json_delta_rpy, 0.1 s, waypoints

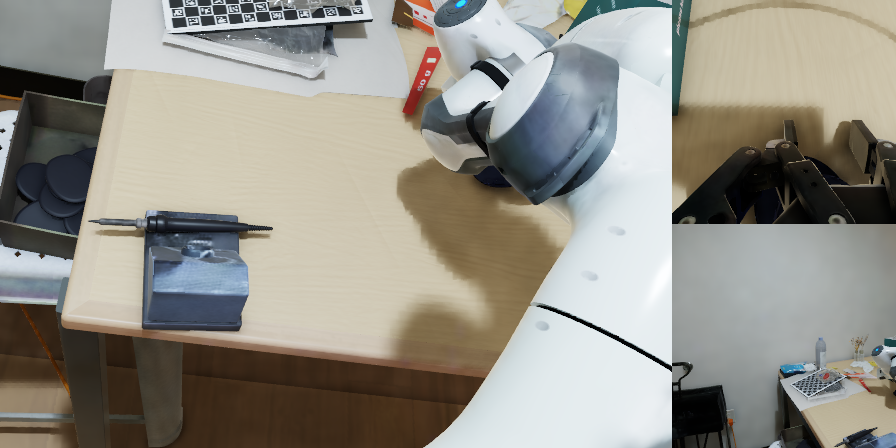R 488 -553 14, -30 -60 -75, -90 44 1, 43. Camera 39 193 867, 42 -40 -82, -34 -90 26

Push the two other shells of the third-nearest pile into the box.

{"arm": {"position": {"x": 6.5, "y": -5.3, "z": 5.9}, "rotation": {"roll": -0.4, "pitch": -0.1, "yaw": 2.2}}}
